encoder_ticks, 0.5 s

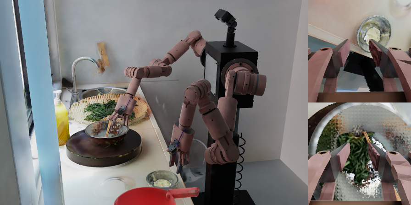R joints -28 108 77 -41 16 61 -32, 543 95 100, 43 44 -79, 88 -41 25, 36. L joints -99 -59 59 -136 -72 135 -72, 306 516 134, 12 -19 -97, 51 -83 23, 37. Camera 521 1713 844, -10 -93 -34, -99 11 0
1727,3281,2921,1581,2231,2746,1679,36,925,1379,2723,503,1224,3579,1225,37

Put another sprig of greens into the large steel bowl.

1712,3248,2897,1418,2249,2883,1720,37,925,1379,2723,503,1224,3579,1225,38
